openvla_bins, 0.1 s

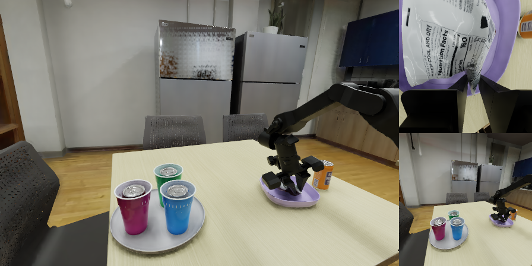R 325 192 650, 35 89 29, 93 -37 1, 12. Camera 393, 3 -96 -26

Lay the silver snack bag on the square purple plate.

128 127 127 127 128 128 155
